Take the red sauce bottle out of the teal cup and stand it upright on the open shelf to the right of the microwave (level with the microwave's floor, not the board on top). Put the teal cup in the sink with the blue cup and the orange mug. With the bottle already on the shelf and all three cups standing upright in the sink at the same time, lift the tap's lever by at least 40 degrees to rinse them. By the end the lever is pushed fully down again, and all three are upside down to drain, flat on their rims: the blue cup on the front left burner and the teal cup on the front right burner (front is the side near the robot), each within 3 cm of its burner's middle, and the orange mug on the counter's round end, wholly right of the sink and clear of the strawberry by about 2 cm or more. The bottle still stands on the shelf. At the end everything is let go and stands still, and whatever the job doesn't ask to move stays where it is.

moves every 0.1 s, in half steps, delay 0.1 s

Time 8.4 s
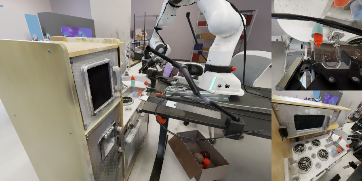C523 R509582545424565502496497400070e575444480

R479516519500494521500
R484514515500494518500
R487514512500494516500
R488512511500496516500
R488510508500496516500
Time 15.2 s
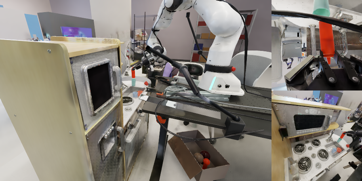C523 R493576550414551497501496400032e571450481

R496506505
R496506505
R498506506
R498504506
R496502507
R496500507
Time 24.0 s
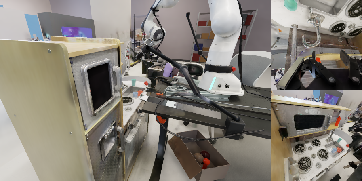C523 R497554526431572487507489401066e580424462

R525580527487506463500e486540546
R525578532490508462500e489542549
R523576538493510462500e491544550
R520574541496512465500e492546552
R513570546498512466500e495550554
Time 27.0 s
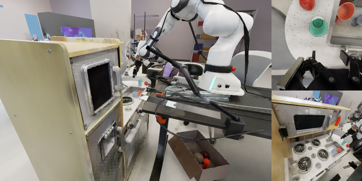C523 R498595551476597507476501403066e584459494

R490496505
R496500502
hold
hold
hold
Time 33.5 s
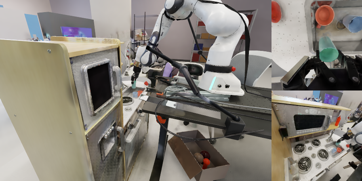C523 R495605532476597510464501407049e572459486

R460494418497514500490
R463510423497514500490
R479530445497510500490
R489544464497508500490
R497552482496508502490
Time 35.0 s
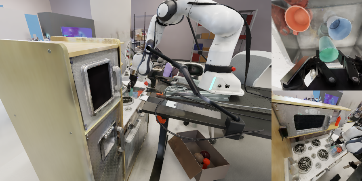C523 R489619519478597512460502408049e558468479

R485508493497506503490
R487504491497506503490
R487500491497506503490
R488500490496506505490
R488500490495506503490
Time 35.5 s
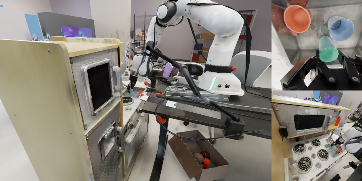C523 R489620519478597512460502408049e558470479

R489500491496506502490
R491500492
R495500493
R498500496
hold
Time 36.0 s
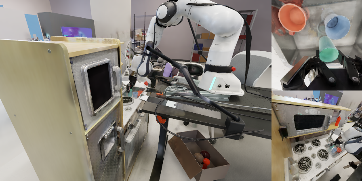C523 R487620518477597511458500409049e557470479

hold
hold
hold
hold
hold
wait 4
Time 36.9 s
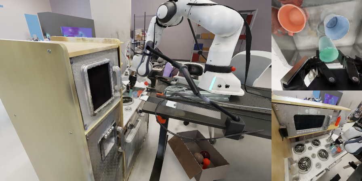C523 R487620518477597511457500410049e558470479

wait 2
R499508502
R496516502497498500490
R496518502
R496520502
R497514503
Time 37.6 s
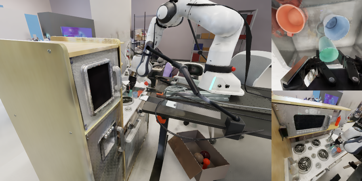C523 R487622518477597510457499410049e558471479

R497510503
R497504500500498500519
R497504500500498500519
R500504500500498500519
R500504500500498500513
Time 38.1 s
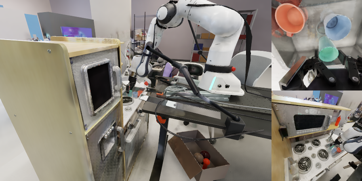C523 R487622518477597509457499410061e558472480

R500504500
hold
R503472500502494504500
R504442498503490508500
R516410503506488511470
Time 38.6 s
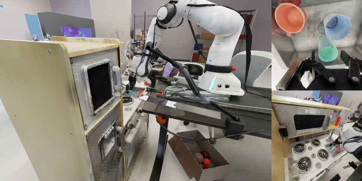C523 R486622518477597509458498409068e559471481

R530384505507486514470
R534380522508486515473
R531386537508486515483
R505422549507486514494
R481458550505488512500
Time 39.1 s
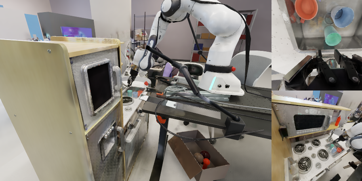C523 R487607525469594511465500406038e566463484

R465486544504490511500
R465502528502492507500
R468526515502494504500
R476540506
R480546501
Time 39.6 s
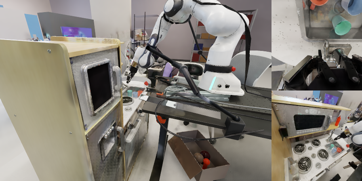C523 R483603533463592511469499405038e572464489

R483542501
R485532503
R485526503
R486522501
R486520501
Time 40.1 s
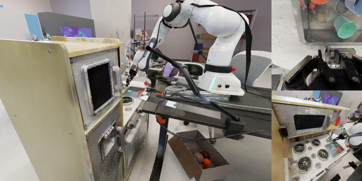C523 R482610533463592511469499405038e571471490

R487520500
R489522501
R490516499
R493512499
R494506498
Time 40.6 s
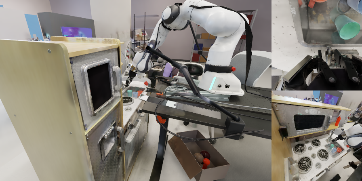C523 R480613534462592511469499405038e570474490

R497504497
R497502497
hold
hold
hold
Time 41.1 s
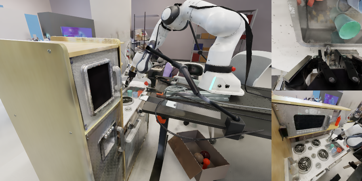C523 R480613533462592511470499405038e569475490

hold
hold
hold
hold
hold
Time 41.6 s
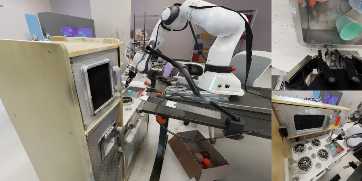C523 R480614533463592511471500404038e569475490

hold
R498500499500502500462
R497500497500502500462
R497498497500500500465
R498498499500500500475
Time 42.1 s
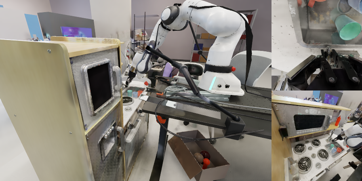C523 R480614533463592512470500405023e568475490

R500494500500500500479
R501490498500500500479
R504480498500500500479
R504470498
R504458498
R501448498
R500438500
R497430500
R493424502
R487422502
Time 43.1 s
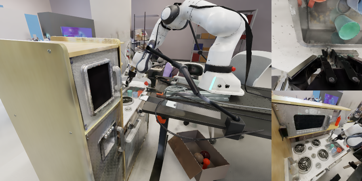C523 R480613533464593511470500405021e568474489

R486428504
R486434504
R486440504502500507490
R485444505502500507490
R485444505502500507490
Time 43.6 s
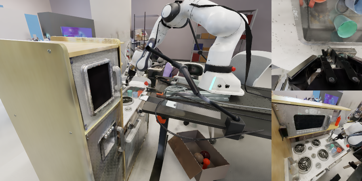C523 R480610533466593511470500405021e569471489

R485446505502500507490
R486450504502500507490
R486460504502500507490
R489474504
R494488500
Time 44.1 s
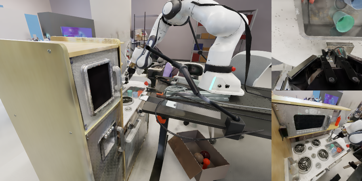C523 R479604533464593512470500405021e570467488

hold
R503504497
R504504498
R504506498
R504506498
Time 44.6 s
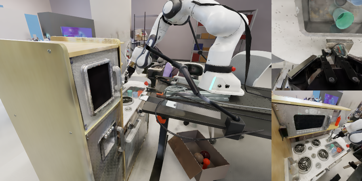C523 R478603534463592512470500405021e570466488

R504506498
R504506498
R504506498
R504506498
R504506498
R501504498498500499515
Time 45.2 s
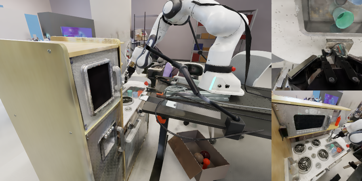C523 R478603534462592512470500405021e570466489

R500500500498500499515
R500500500498500499515
R503504500500498497508
R505508497
R505512494
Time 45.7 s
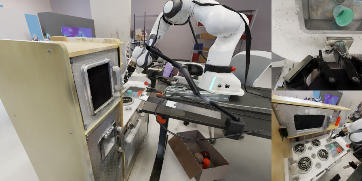C523 R477601535461591512469500405036e571466489

R501490496
R494466498
R485460503
R480462504498498493500
R490480502498498490464
R498498499498498490464
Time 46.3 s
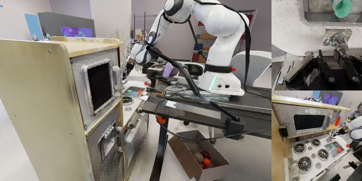C523 R473594535459590513469500405035e571463488

R504508501498498490467
R507514501497500492478
R518526497497500492488
R526540494497498492500
R531552492498498493500
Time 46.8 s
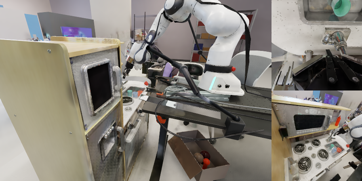C523 R474594535461591512469499405000e572462488

R532562491
R526556494
R517552496
R508546499
R504542501
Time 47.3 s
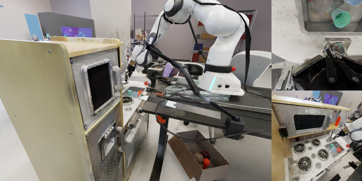C523 R479601533463593510469498405000e572464489

R502536501
R496536505
R493534505
R491536508
R489538509
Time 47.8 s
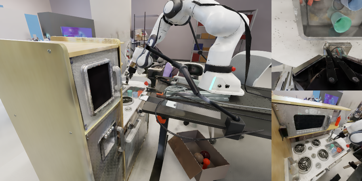C523 R480604532464593510469498405000e572467490

R488534511506498502500
R487528509506498502500
R487524509506498502500
R488520511
R488518511
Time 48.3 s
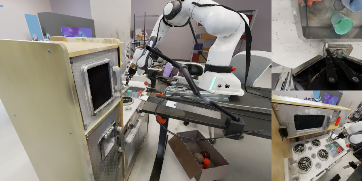C523 R480607532463592510469498405000e571469490

R488518511
R491518508
R492514503
R496508502
R499506502
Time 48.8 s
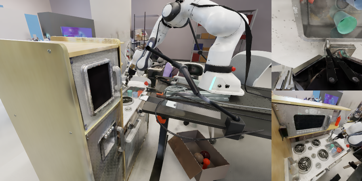C523 R479608534462592512470500405000e570470489

R500508500
R503508500
R503508500
R503508500
R503508500
R503508500
R503508500
R503508500
R518480494495512496500
R533452489492522491500
R556442472489530488540
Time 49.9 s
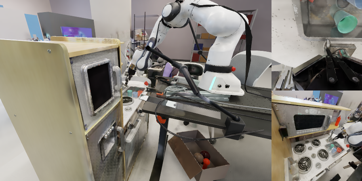C523 R479608534462592512469500405000e569470489

R577432453487534484540
R577438448489530485540
R587454433487530484540
R594470422487532484540
R597482415489534485538
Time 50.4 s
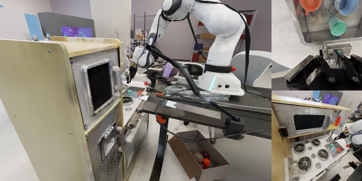C523 R486603530470594514454498411037e566460483

R590494411489538485529
R579500412489540485519
R566502420489538488509
R551494441492528491500
R538496453494526492500
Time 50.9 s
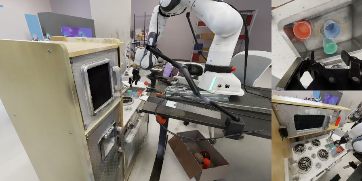C523 R496607517480597514438498421071e560455474

R531498464495524493500
R527500465494524495500
R524504466494522495500
R523506467494520495500
R524508473495518493500
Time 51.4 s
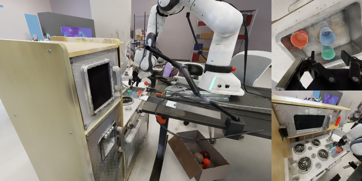C523 R498609512484598515430499428071e555455468

R524508473494516492500
R522510474494516492500
R521508476492516493500
R521504481494514495500
R520500486494510495500
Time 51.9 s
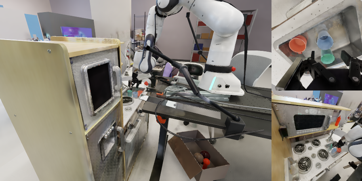C523 R498612510486598515426499433071e553456466

R519498487495508493500
R518496489495508493500
R518496489494508495500
R516494487495506496500
R512492489495504496500
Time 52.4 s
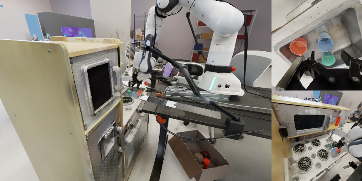C523 R499613509487598515424500435071e552457465

R509492489
R506490490
R504490493
R502492494
R503494497
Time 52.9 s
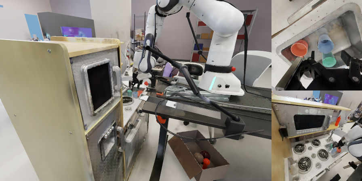C523 R500612508489599513423500436071e553456465

hold
hold
hold
hold
hold
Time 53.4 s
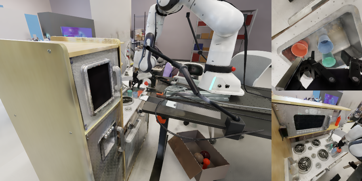C523 R501612508489599513423500436071e553455465

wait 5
R497526503
R495552506
R493568508
R489580509
R487570512
